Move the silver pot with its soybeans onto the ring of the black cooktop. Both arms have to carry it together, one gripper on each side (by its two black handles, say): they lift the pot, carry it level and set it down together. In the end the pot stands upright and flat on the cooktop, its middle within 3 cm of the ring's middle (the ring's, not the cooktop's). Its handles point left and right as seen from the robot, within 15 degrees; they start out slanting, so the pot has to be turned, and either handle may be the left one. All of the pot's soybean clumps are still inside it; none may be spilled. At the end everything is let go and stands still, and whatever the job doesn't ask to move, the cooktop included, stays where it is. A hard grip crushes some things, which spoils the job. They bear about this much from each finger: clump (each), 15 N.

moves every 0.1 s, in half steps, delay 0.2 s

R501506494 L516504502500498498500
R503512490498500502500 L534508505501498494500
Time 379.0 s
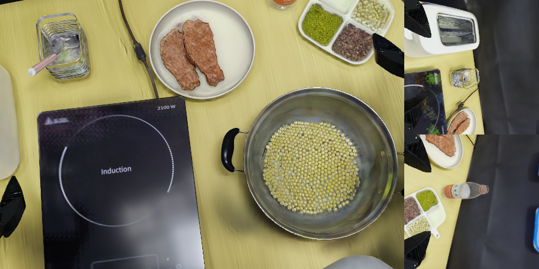C577 R572697343462557573588499547093e584692226 L415697284505557582600503493093e448689168

R504520482496500504500 L558512507503498490500
R504522478496500504500e520500476 L566514508503496488500
R504524476496500504500e525498472 L574516505501496488500
R510524475494502501500 L574516505499496488500e537498489
R508524475494502501500 L576518505499498488500e533496489
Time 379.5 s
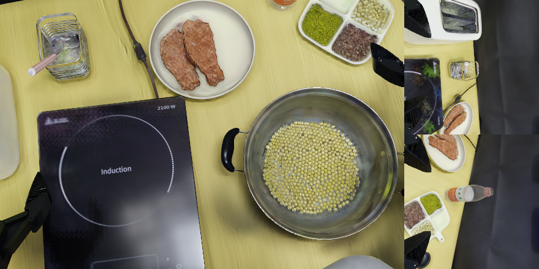C577 R572700339460558571588502547093e585692222 L425699285505556583600497496093e456690168

R504522476496500504500 L572518503497498488500
R504522476496500504500 L574518501497498488500
R506524476496500504500e519496470 L574516501497498488500
R504522474496500504500e523496468 L571520497495498487500
R513524473496502502500 L567520496495496489500
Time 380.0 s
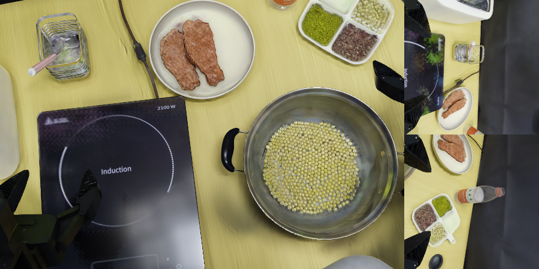C577 R573706333459560569588507546093e586692216 L443704287508556582599486500093e465689166

R506522474496500504500 L567520496493496489500
R504524474496500504500e513496473 L569520496493498489500
R506524476496500504500e519494474 L567522496491498489500
R510524475494500501500 L569524494489498489500
R508522475 L567524496489498489500
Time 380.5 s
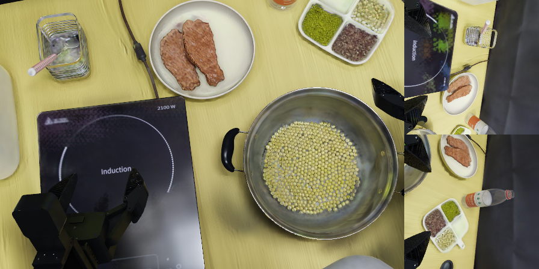C577 R574712327457561567588511546093e589691209 L460709286511560580597477504093e466688163

R506522474496502502500 L569524496491500489500
R504524474494502503500e515492473 L567524496489500489500
R504522476496500504500e523490474 L571524493487498489500
R510522475496500502500 L567524494487498491500
R508524475494500501500 L571526493487500491500
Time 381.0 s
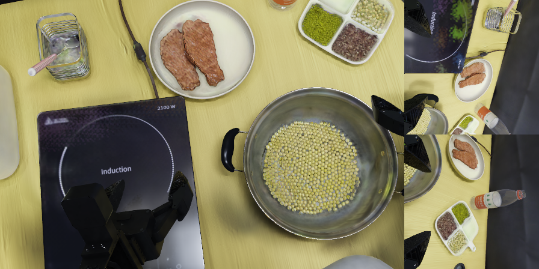C577 R575717322456562565588515545093e591690203 L477715285515566574594468510093e467688164

R506526474496500504500 L569524494485500491500
R504524474496500504500 L571524495485500489500e492508523
R505528472494502503500e523486472 L569526496485498491500
R504524476496502504500e529484473 L569530491483500490500
R510528475494500501500 L573526493481500488500e495510532
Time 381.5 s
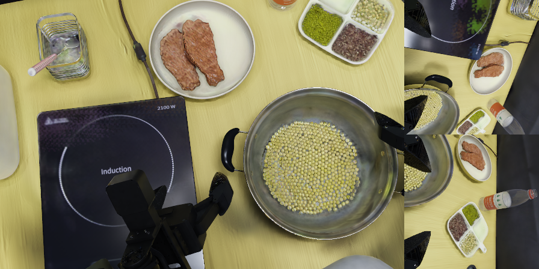C577 R576722316455563563588519544093e592689197 L494721283519574565591462517093e468690168

R508526477 L563526494481498492500e491510533
R503516486 L541518496488502497500
R501516488496500502500 L537516495490502495500
R501516488e525488488 L532518497488498495500e492504519
R501516488498500504500e530484485 L537516495490500495500e486506521
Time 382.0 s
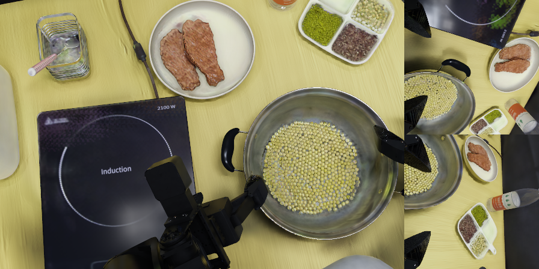C577 R578727311454565561588521543093e596686192 L508727282524581554588458523093e468692175

R505516486 L526516496492502499500
R505510492 L516510498
R502506496 L512506501496500498500e472504515
R502508498498502500500e522490498 L512510499494500497500e460506518
R502508498e526488498 L508514499
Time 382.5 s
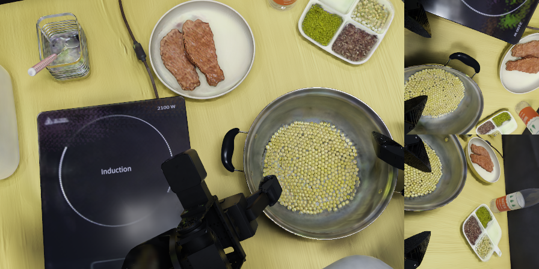C577 R577730309453564560587524543093e599684190 L514730281526584548586457527093e467693178

R502508496 L510510499496500500500
R500508496 L510510499e472502517
R500508496 L512508501496500498500e462502522
R500508496498500502500e518492500 L508512497496502500500
R500506498e522490500 L504506498
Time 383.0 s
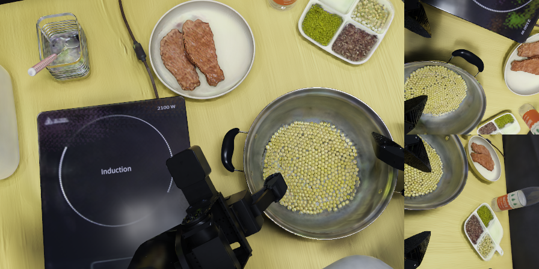C577 R578731309453565560587524542093e602683189 L517732281527585545585457530093e461693182

R502504498 Le479500512
Le479500512
hold
hold
hold
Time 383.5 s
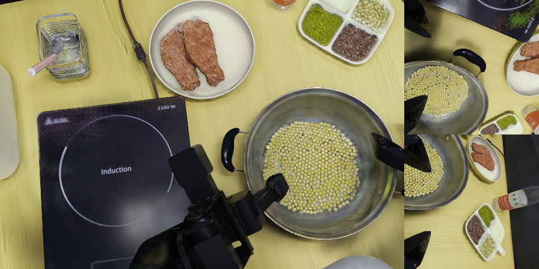C577 R578732309453565560587525542093e604681189 L517733281527585544585457530093e456694184

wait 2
R498520502500500500478 L503520506500500502478
R496540504500500500478 L509540513500502502478
R496554502498500500461 L513548513498502500461e476500524
R494554503500502500471 L511548513498500500472e469500527
R493542505500502500462e510498505 L505540509500502502463
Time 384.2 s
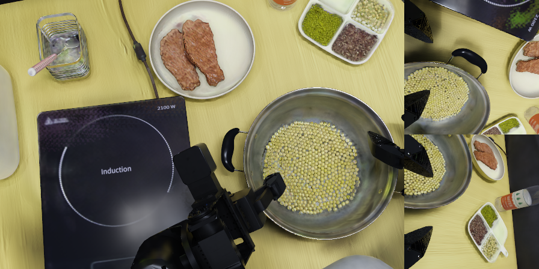C577 R577737309453565560587525542074e604682189 L519738283527586544586458530073e456694186

R494532503498500500473e517496508 L506530505500502500474
R500516502498498500460 L504514504500500500460
R498506500500500500464 L500506502500500500464e489498507
R498498502502500500475 L502500500500500500475e487498507
R500498502500500500492 L500500500502502500492
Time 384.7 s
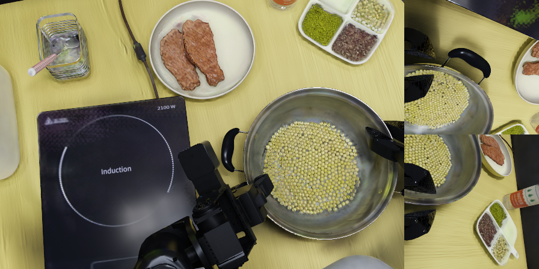C577 R576745310453565559587525542017e605681190 L520746284527586543586458530017e452694189

R502500502500500500493 L502500498500502500493
R502500502500500500493 L502500498500500500493
R502502500500500500493 L502500500500500500493
R502486500 L502486500
R502472500 L502470500
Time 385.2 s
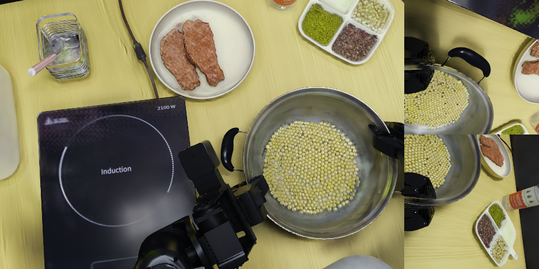C577 R576745310453565559587525542008e605681190 L520746285527586544586458529008e451693190

R502444504 L502444502
R503426508 L503424506e488498521
R505418511 L505418509e483498529
R505420509e520492506 L505418509
R505450509e516494505 L503446508
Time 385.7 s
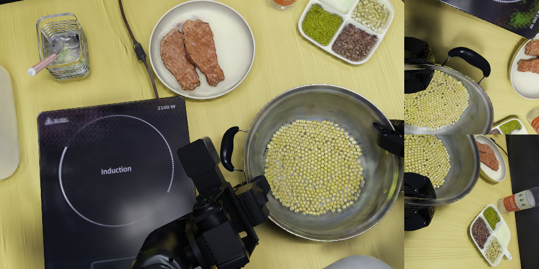C577 R575735309452566558587526542008e607681190 L519736283526587542586459530007e450693192

R505478509 L505474509
R506498505 L504490504
R506498505 L504490504
R504496504 L504490504
R504496504 L504490504
R506498503 L504492502
R504498502 L504492502
R504500502 L502494502
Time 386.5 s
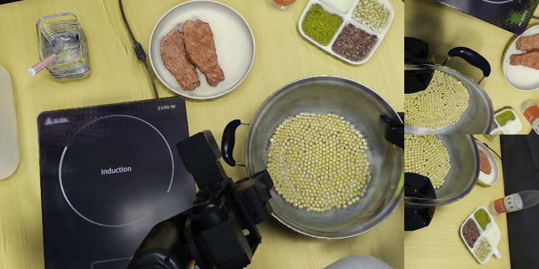C577 R575727310452565559587526542008e609680191 L519729284527586543586459530007e450693195

L502496502
hold
hold
hold
R488502501 L488500499
R474502502 L474500496500498500494
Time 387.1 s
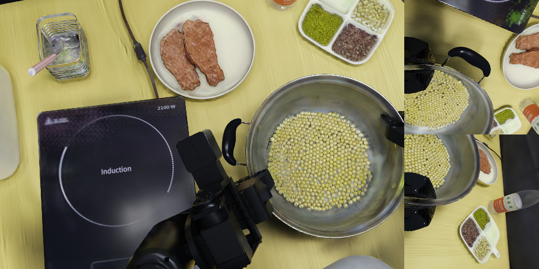C577 R576727310452565559587525542008e608680191 L520728284527586543586458529008e449693195

R452498501500496500492 L454502494500494500493
R442498502500494500492 L447504491500492500493e449488485
R431498504500492502492 L438504492500492502493e443486485
R427498503500492502492 L435506490500494504493
R425496505502492502492 L433506490498494502493
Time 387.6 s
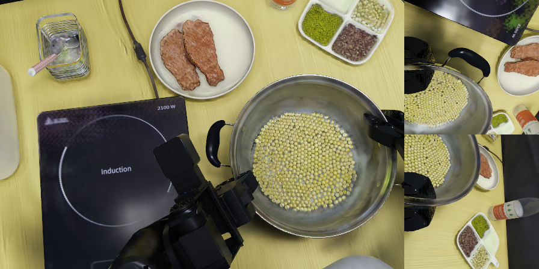C577 R567728311452566558586524544008e606682193 L512727283527585545584457532008e442692192

R423496505502492502492 L431506489498494502493
R423496505500492502492 L431506491500492502493
R423494505500492502492e489512529 L431506489500492502493
R423494503500492502492e489510529 L431506489498492502493
R423494503500492502492 L433506490498492502493
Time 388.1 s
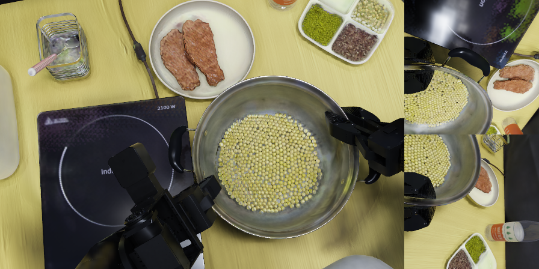C577 R550728312449566555584524549008e602686199 L496727282524585546583457536008e431687186

R421494503502492502492 L431506489500492502493
R421496503502492504492 L431506489500494504493
R422496501500492504492 L431506487498494504493
R421494503500492502492 L431506489498492502493
R421494503500492502492e482508538 L431506489498492502493
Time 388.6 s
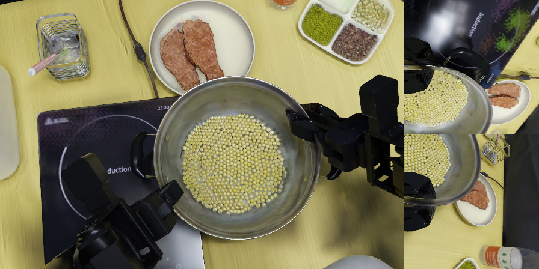C577 R533728313446566552581524554009e598689206 L481727280521585548580457541008e421681179

R421494503500490502492e486506539 L431506487498492502493
R423494503502490502492 L433506488500494502493
R423494503500492502492 L433506490500494502493
R422496501500492502492 L431506489498492504493
R421494503500492502492e478504538 L431506489498492504493
